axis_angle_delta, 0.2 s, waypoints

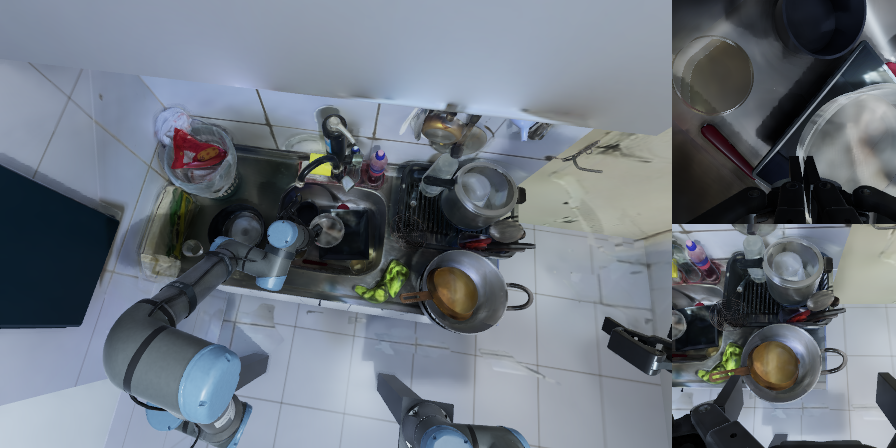R 323 -471 804, 49 2 -87, 4 -100 -1, 88. L 534 85 157, 22 -18 -96, 74 -61 28, 4. Camera 255 -40 1312, 29 4 -96, 15 -99 0

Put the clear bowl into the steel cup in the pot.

right position: 0.0 0.0 0.0
left position: -1.2 8.2 6.5; rotation: -0.10 -0.08 -0.99 2.5; gripper: 0.0
